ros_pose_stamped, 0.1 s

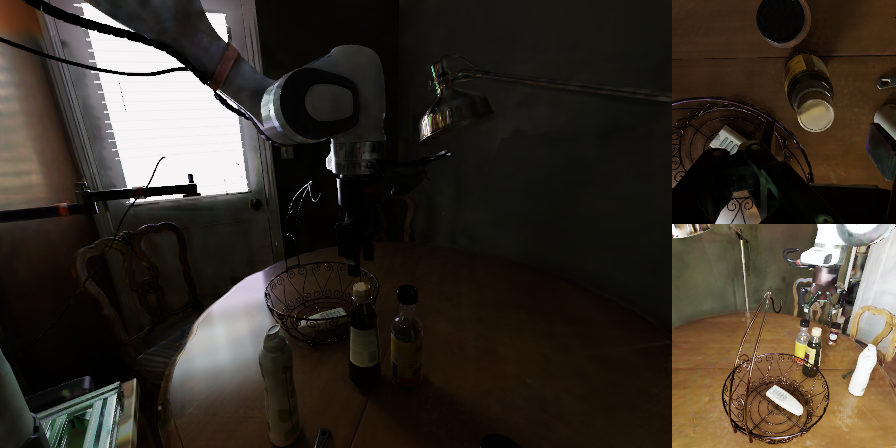R 516 -37 255, 0 0 -100, -86 -50 0, 69. Camera 233 -406 466, 51 82 -27, 84 -54 -5
pose: {position: {x: 0.5163, y: -0.0366, z: 0.2551}, orientation: {x: 0.867, y: -0.498, z: 0.000, w: 0.000}}
gripper: {position: 0.0688}

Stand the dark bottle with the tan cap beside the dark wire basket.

pose: {position: {x: 0.5156, y: -0.0359, z: 0.2433}, orientation: {x: 0.868, y: -0.497, z: 0.001, w: 0.000}}
gripper: {position: 0.0685}
